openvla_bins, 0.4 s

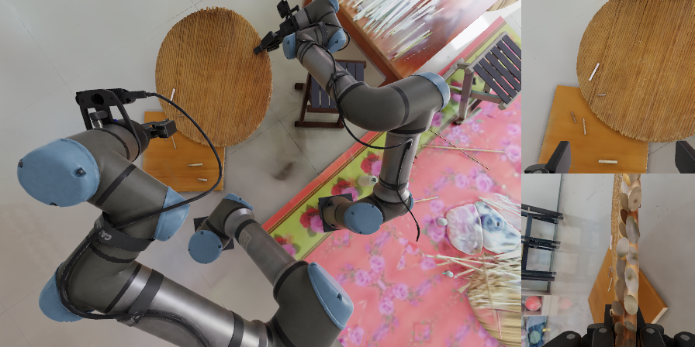R -12 -502 839, -87 35 34, 24 -29 93, 16. L -281 -124 519, -13 -43 89, 99 -13 8, 88. Camera 1081, 7 -7 -99

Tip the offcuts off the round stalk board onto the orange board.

124 134 112 135 134 128 0 128 128 128 128 128 128 255
